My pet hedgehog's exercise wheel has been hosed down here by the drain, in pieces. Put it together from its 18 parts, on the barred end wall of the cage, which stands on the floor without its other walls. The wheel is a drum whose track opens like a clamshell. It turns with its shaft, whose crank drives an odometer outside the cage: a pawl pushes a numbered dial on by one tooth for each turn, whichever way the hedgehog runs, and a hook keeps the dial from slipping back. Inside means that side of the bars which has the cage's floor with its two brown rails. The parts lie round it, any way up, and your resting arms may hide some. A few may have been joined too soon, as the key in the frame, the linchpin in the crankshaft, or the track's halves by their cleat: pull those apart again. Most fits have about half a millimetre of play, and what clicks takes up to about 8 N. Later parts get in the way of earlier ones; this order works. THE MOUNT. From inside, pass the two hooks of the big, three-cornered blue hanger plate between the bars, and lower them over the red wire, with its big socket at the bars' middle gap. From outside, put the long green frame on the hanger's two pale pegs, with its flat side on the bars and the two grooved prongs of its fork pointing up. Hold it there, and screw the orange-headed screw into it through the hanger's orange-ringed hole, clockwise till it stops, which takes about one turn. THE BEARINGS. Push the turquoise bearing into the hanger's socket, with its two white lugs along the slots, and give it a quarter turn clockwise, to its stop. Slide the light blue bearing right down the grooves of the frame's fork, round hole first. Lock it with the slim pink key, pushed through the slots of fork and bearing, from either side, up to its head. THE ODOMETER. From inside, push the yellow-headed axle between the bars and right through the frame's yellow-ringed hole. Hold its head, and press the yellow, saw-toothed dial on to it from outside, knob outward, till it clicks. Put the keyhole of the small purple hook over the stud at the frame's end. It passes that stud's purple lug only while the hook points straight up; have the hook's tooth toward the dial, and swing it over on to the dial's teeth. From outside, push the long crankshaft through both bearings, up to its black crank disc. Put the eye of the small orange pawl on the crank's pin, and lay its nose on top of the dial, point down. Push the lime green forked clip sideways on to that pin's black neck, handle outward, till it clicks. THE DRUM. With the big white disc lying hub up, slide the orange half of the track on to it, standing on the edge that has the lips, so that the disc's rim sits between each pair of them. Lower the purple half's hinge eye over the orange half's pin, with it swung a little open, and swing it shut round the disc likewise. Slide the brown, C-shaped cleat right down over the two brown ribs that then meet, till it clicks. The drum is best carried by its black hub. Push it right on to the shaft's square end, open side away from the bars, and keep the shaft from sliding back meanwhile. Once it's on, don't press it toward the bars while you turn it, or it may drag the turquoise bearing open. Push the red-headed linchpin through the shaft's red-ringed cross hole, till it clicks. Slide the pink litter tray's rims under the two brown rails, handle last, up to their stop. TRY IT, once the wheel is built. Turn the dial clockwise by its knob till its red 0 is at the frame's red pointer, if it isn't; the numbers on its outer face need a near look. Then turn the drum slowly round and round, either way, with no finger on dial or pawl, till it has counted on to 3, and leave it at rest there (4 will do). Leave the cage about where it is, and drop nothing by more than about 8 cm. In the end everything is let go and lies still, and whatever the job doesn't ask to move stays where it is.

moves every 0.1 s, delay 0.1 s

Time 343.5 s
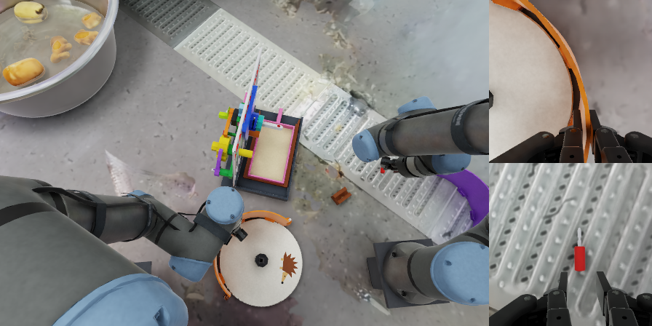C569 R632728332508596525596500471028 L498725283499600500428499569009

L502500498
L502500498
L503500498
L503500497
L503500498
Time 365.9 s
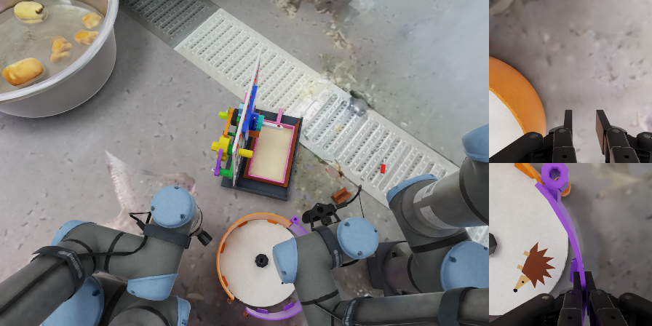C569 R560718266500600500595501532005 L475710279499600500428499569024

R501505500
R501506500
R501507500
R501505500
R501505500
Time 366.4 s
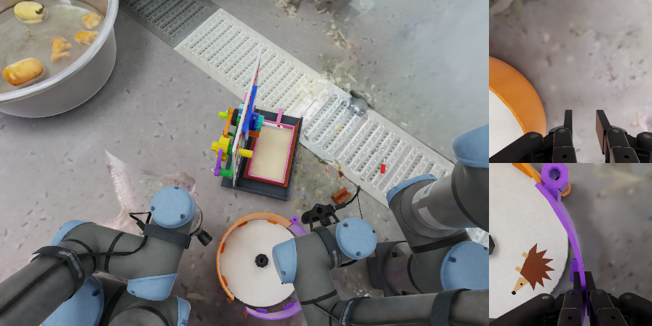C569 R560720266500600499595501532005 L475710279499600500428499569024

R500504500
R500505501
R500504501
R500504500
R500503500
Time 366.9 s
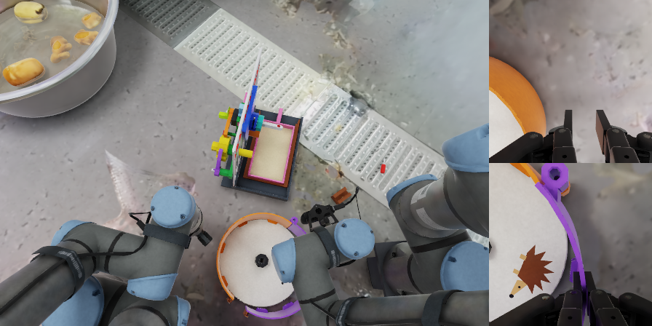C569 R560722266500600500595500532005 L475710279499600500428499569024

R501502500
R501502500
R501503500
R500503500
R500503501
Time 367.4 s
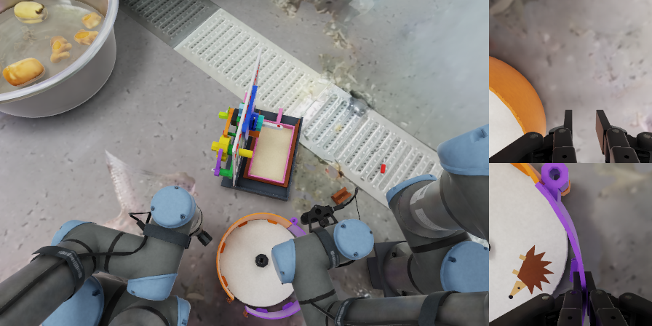C569 R560723265500600499595501532005 L475710279499600500428499569024

R501503501
R501504500
R500503500
R500503500
hold
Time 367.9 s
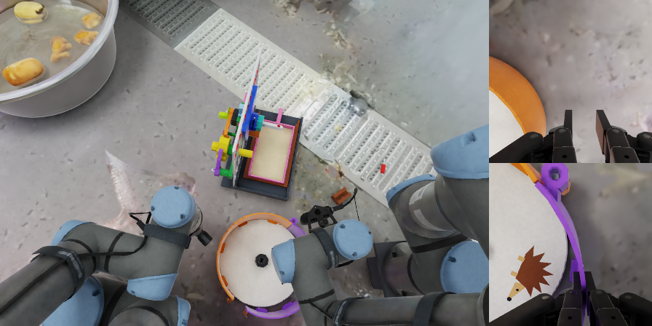C569 R560724266500600500595500532005 L475710279499600500428499569024

hold
hold
hold
hold
R501500500500499500515
R501500500500499500515
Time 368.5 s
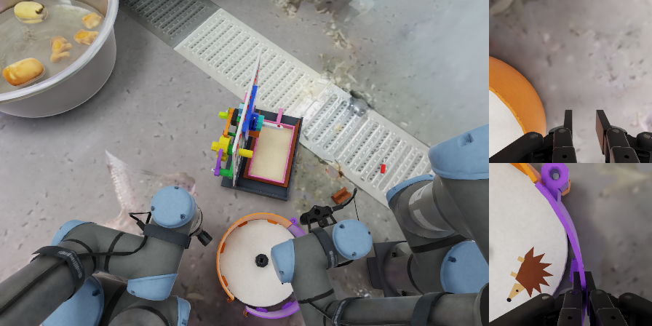C569 R560724266500600499595501532005 L475710279499600500428499569024

R501500500500499500515
R499500500500500500506
hold
hold
hold
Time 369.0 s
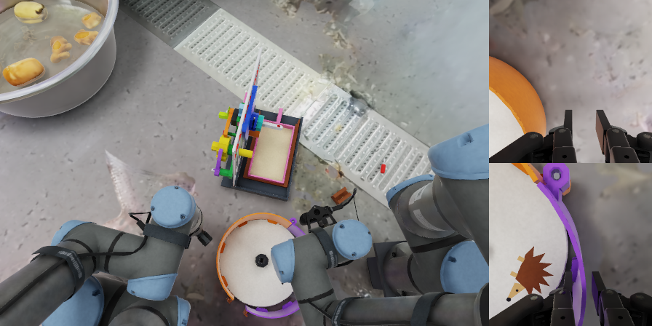C569 R560724266500600499595501532020 L475710279499600500428499569024

hold
R500491500
R499470500
R499451500
R499453500
R500474500
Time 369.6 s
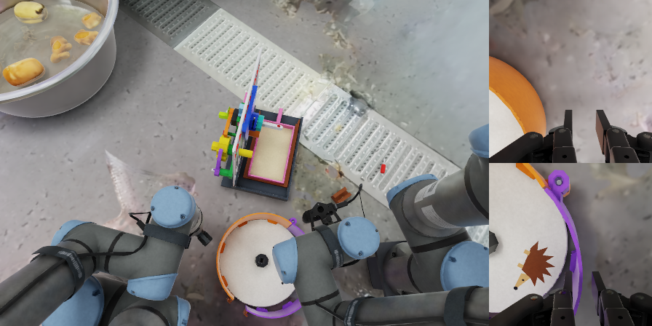C569 R560711266500600500595500532020 L475710279499600500428499569024

R500493500
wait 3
L502500499
L507500495
L514500490500499500500
L520499485500498500500
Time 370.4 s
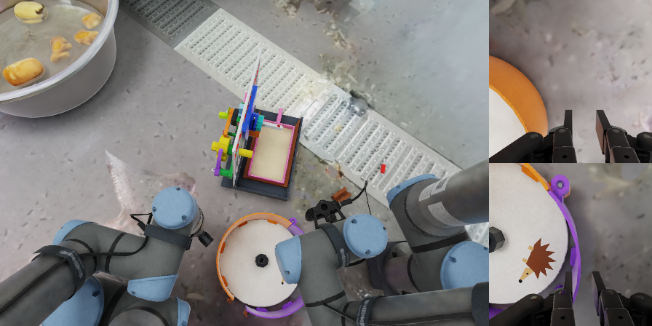C569 R560710266500600500595500532020 L477710277499600500428499569024

L526499479500497500500
L530500473500497500500
L533501466500497500500
L533501461500497500500
L532500456500496500500
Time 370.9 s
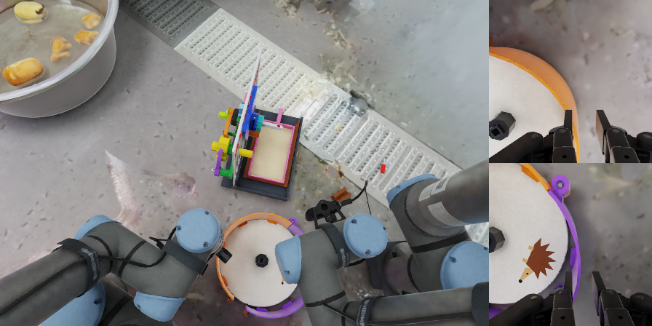C569 R560710266500600500595500532020 L490710265499600500424499565024

L530500452500496500500
L527501449500496500500
L524502447501496499500
L519502448501496499500
L514501450500497500500
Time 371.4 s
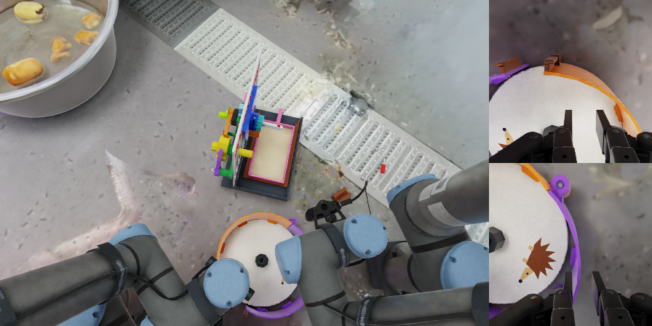C569 R560710266500600500595500532020 L501711242500600501420499560024

L509501456500498500500
L506502462500498500500
L504502471
L502501482
L501500492
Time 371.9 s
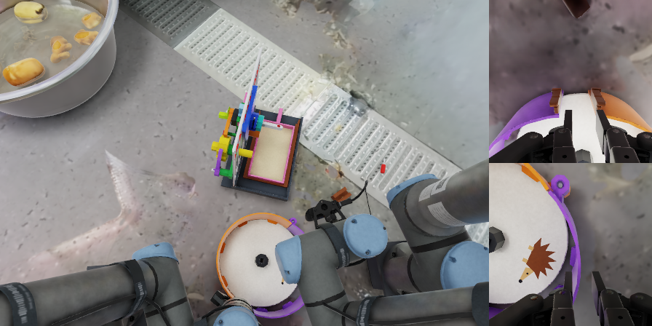C569 R560710266500600500595500532020 L504711227500600500418499558024

L500500498
hold
hold
hold
L500501500500500500540
L500502500500500500540
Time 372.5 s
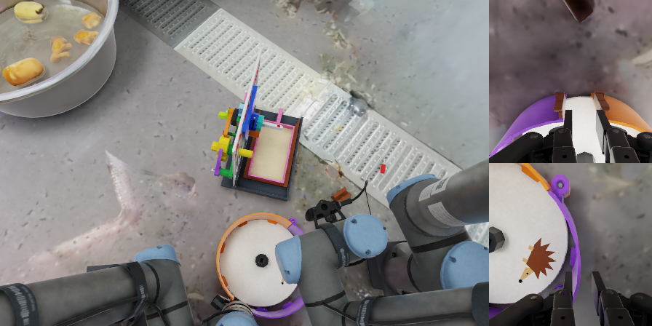C569 R560710266500600500595500532020 L504711226500600501418499558024

L500503500500499500540
L500503500500499500540
L500503500500500500540
L500503500500500500528
L500507500500500500517
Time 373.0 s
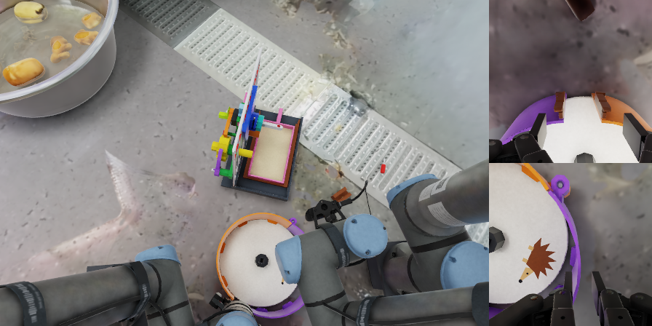C569 R560710266500600500595500532020 L505712226500600501418500558083

L499510500500500500505
L499510500
L499509500
L500509500
L500510500
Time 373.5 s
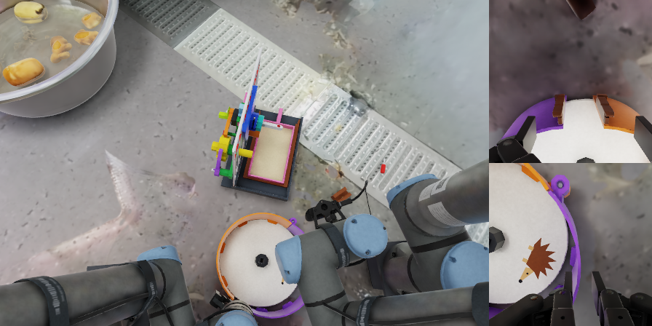C569 R560710266500600500595500532020 L505716226500600501418500558088

L500506500
L500505500
L499505500
L499507500
L499506500
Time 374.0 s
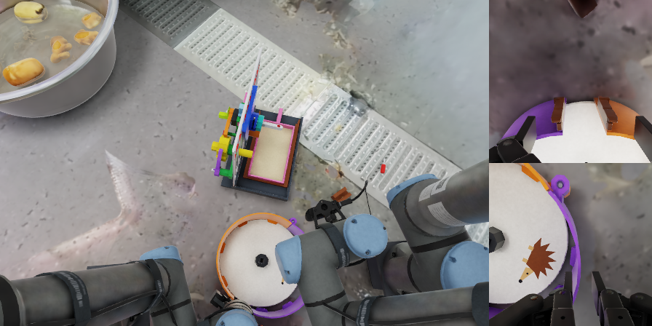C569 R560710266500600500595500532020 L505719226500600501418500558088

L500505500
L500505500
L500505500
L499504500
L499504500
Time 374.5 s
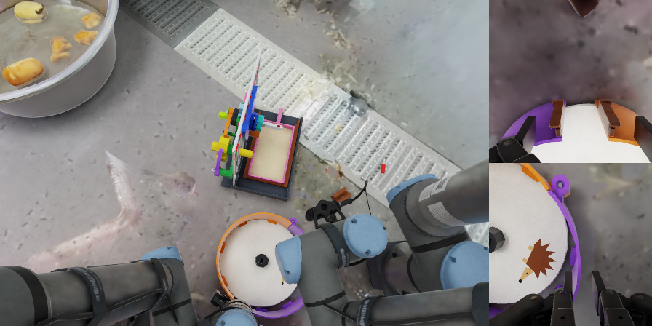C569 R560710266500600500595500532020 L505721226500600501418500558088

L499503500
L500503500
L500502500
L500503500
L500503500
